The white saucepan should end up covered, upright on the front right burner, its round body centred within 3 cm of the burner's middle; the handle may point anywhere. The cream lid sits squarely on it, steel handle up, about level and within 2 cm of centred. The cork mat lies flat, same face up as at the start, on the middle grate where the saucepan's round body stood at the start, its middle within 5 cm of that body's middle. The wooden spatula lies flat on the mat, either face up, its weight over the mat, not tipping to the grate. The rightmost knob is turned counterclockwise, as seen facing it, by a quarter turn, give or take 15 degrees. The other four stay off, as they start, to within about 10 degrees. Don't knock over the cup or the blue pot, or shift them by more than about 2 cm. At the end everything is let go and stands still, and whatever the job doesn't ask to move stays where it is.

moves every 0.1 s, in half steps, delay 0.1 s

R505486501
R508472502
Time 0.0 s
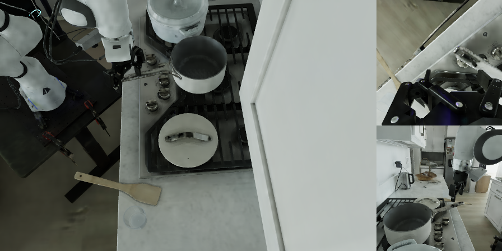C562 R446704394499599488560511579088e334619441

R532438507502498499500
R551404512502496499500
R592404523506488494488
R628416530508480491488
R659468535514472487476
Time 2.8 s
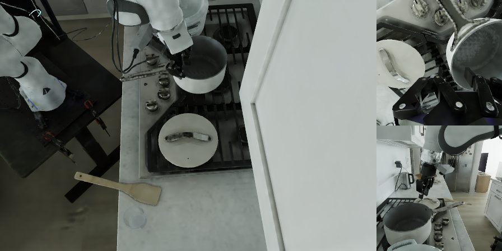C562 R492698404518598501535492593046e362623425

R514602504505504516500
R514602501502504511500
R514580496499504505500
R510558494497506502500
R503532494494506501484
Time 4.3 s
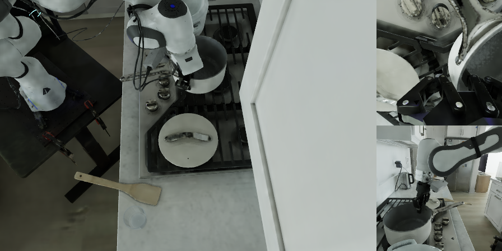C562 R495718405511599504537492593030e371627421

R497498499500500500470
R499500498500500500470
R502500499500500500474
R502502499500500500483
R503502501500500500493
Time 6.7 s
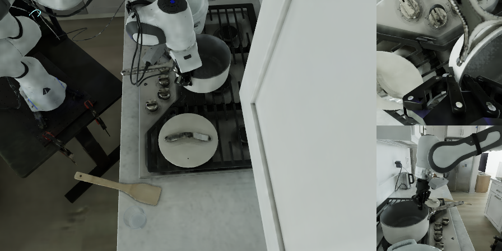C562 R496714404511599503546492588006e372628421

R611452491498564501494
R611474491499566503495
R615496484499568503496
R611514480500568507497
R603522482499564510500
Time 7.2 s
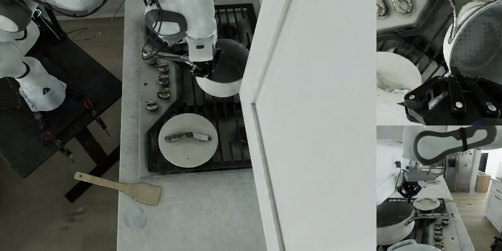C562 R516706403515599499579488560000e385637419

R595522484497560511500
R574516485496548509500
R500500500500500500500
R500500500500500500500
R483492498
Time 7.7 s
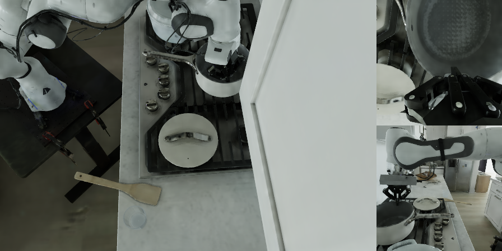C562 R527711403513599497591489540000e398649419

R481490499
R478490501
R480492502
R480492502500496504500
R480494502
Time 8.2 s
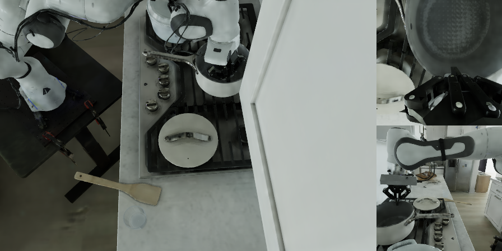C562 R527710403515599497591488540000e398648419

R481494499
R484494500
R488496500
R491498501
R496502500
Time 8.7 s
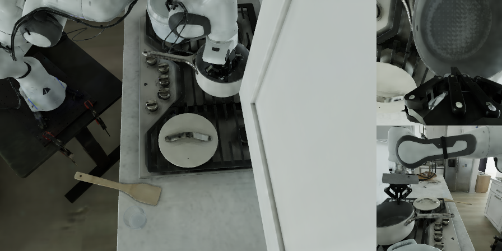C562 R525709403514599498590489542000e396647419

hold
hold
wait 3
R502486499
R500474500
R491446501498498501500
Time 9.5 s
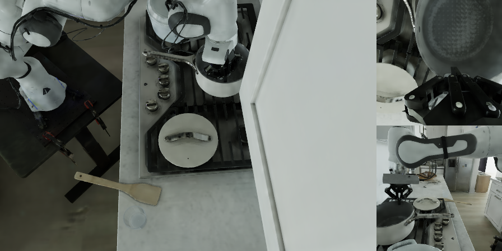C562 R524709403513599498590490542000e396646419

R486422504
R457430509498484501519
R433446516497472502519
R404474521498462504535
R381494525497456506526
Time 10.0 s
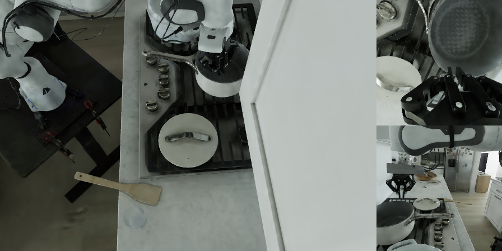C562 R519698404512599497586491550017e391641420

R393502523498464504524
R412506516496472500515
R446506511498484497507
R471506505500492496500
R490504503501496495500
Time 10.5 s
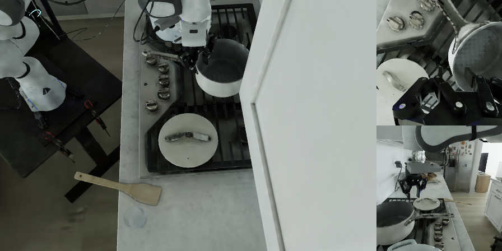C562 R503698408508600497575496566046e378630422

hold
R507502500
R510500501
R507498500
R504496500
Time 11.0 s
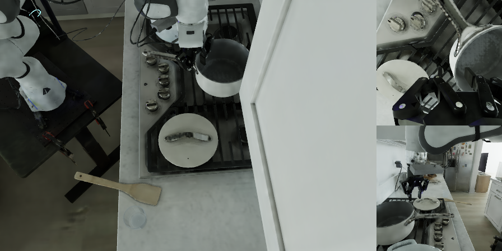C562 R502699408509600498574495567046e375629422

R503496501
hold
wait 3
R506514499
R513526499
R521554497
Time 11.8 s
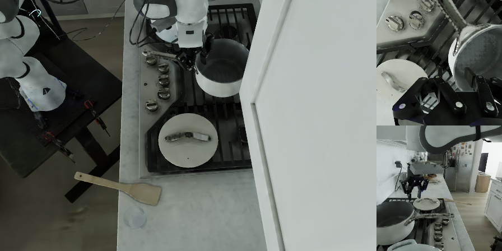C562 R502699408510599498574494567046e375629422

R530580496498498501500
R531596494
R528600493
R523582491
R517562490
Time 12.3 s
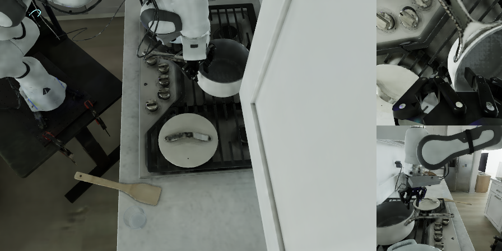C562 R505712408510599500573493567046e379631421

R513534490496500500484
R510516490496502500484
R508506491496502500487
R508504491
R508504491
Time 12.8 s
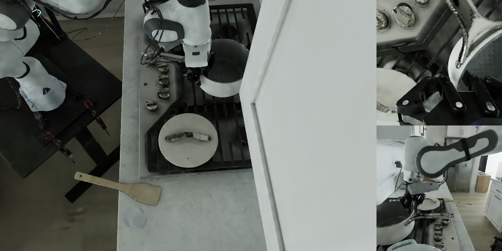C562 R506718408510599500573492568030e380632420

R508504491
R507504492
R509504495
R508502498
R507500500
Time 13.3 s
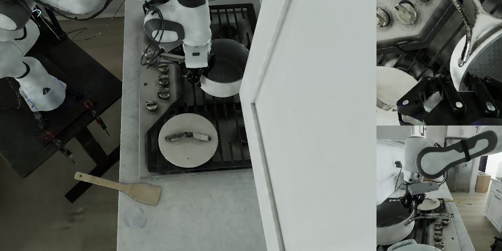C562 R506718407510599498573494568030e381633420

R508498502
R505498501500500500470
R503498501500500500470
R500500500500500500474
R497500499499500503484
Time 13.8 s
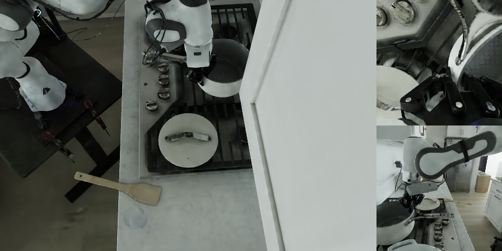C562 R507718407510599498574494567011e382633420

R497500502501500502493
R498500501501500502494
R498500501500500500494
hold
hold
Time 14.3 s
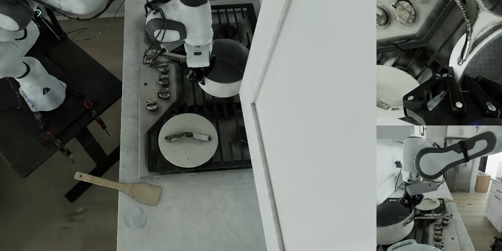C562 R507718407510599498573494568006e382633420

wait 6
R498494501
R498486501
R498468501
R498450501
R498432501
R502414499
R507412500
R512414500500500493494
R513426502500498493494
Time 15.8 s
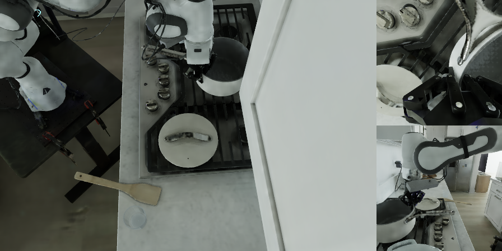C562 R506714407506600498574497567006e382633420

R511436503500498493494
R509444504500498493494
R511448503500498493494
R511448503500498493495
R511448503502498492495
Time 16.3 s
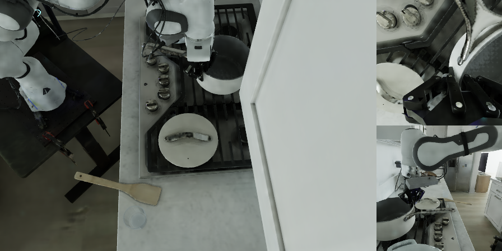C562 R506712407506600497574497567006e382633421

R510454501500498493494
R504466502501498495494
R499482505
R496496505
R496504505
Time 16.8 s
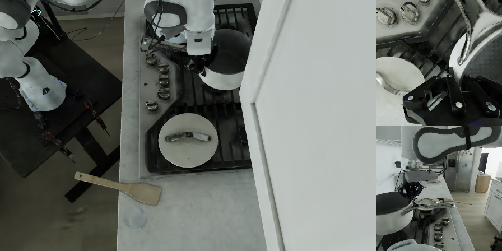C562 R507705407510599497574495567006e381632421

R497508502
R497508499
R499508498
R498506497
hold
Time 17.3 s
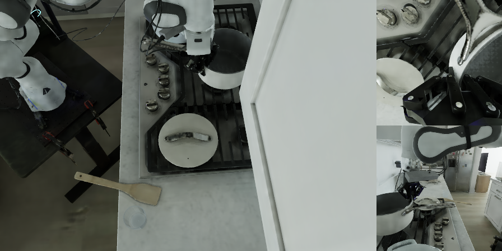C562 R507705407509600498573495568006e381632421

hold
hold
R504498502
R504498502
hold
hold
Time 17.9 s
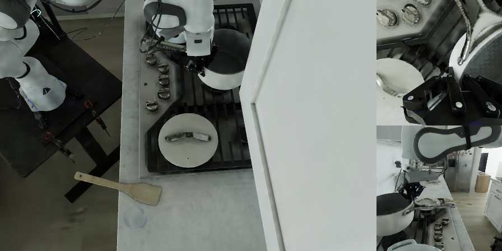C562 R507706407509600498573495568006e380632421

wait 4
R506500499500504500494
R514500496500508500494
R536504491500520500494
R558506485500530500494
R585510476500542500494
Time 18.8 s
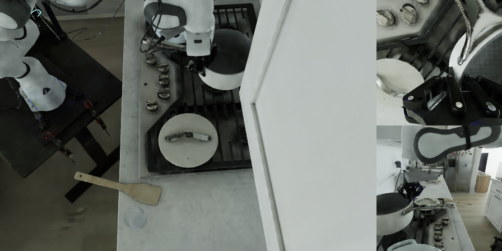C562 R508706407510599498576493565006e382634421

R606514471498548501494
R609518469496550505494
R610520471496548505494
R591518477496538505494
R574516480495530503495
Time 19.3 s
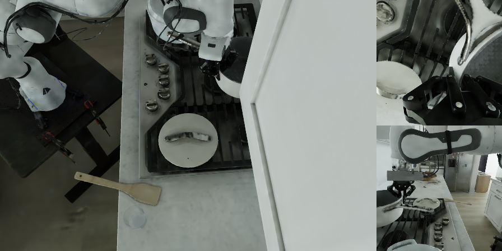C562 R522707403510600498590492544006e394644419

R549510485494520501494
R531506489492514502494
R518502492492510502494
R510502494493508504494
R509502495493506504494
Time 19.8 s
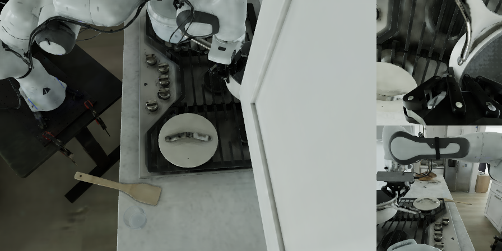C562 R528708402510599498593492537006e403655419

R507506496493506504494
R511504496492506502495
R513498495495504499495
R510488494
R506482494
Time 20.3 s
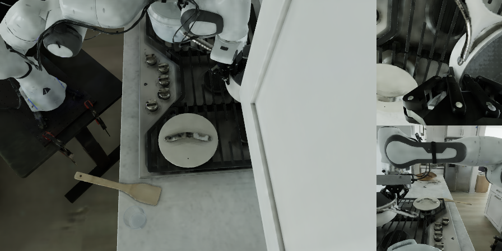C562 R529711402507600495594496534006e406659420

R500482493
R497488495
R495498499
R494504501
R494504501
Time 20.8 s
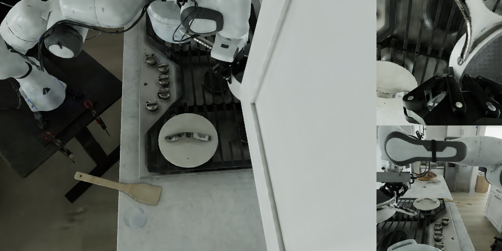C562 R530708401509599494594494534006e406660420

R494504501
R494514501
R494522501
R493536500
R496546500
R494542501
R492534502
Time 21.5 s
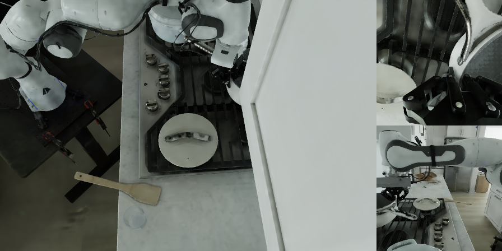C562 R530716401507600494594495534006e406659420

R491522505
R491514505
R490512506
R490512506
R490512506500502500540
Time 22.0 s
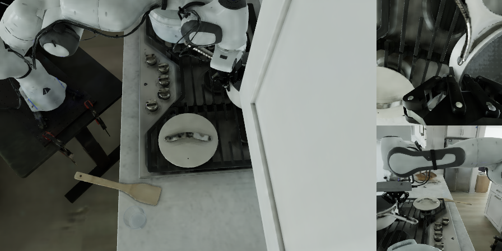C562 R530718400508599494594494535006e404657419

R490512506501502502540
R490514506501500502537
R485528506503500505528
R485538506501500506519
R490536503503500505510
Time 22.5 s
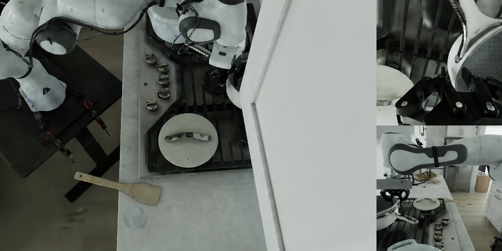C562 R529716401510599494594493534040e403655419

R494524501
R498508501
hold
R504494502
R504496502
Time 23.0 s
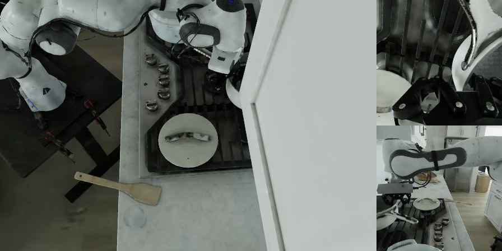C562 R528720401508600494594495534046e403655419

R503496501
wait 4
R500486500
R498474501
R495438503
R488406507
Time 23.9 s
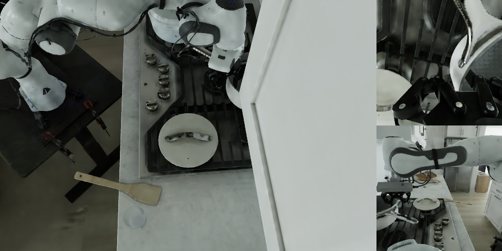C562 R529717401509599495594493534046e403655419

R479390503497494502500
R472388500495486499500
R458426480490466494500
R444464459486450492500
R421498432479430487500
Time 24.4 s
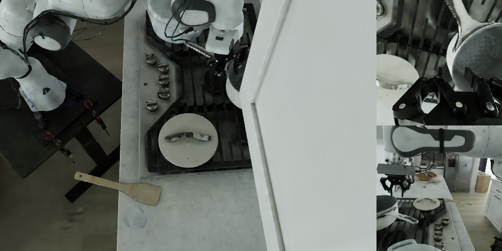C562 R527698400514599493591490541046e398650419

R400520415474416483500
R378530409470408480500
R351552418469402486500
R335586431467404491500
R356606463475428501500
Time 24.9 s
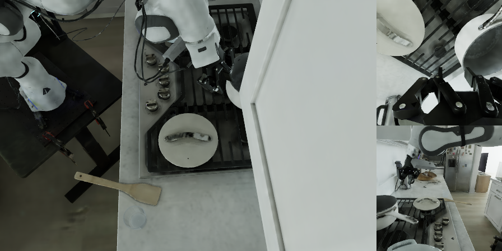C562 R520689381539592490555485582046e378632416

R373598468476434498500
R410556481481448495500
R418540462480446489500
R434526466481458490500
R429536449480454489500
